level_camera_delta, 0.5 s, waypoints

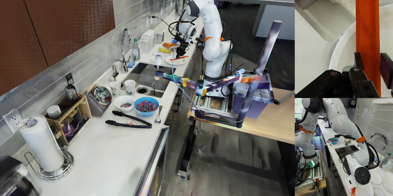R 304 791 1725, -40 89 -21, -44 1 90, 26. Camera 868, 0 60 80, 100 0 0

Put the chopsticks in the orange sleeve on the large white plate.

R498530512501502501474
